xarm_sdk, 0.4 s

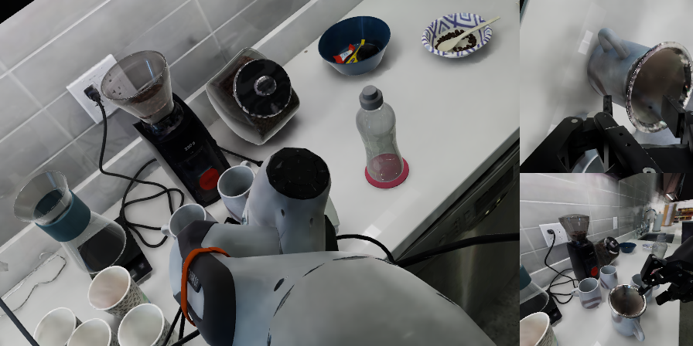R 328 328 141, 10 47 -88, 18 86 48, 50. Camera -1 -1 846, 54 39 -75, 23 -92 -31
arm.set_servo_cartesian([328.1, 327.8, 140.8, 151.3, 0.3, 168.1])
arm.set_gripper_position(482)

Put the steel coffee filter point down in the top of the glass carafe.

arm.set_servo_cartesian([332.2, 342.6, 106.4, 152.2, 0.8, 168.5])
arm.set_gripper_position(481)
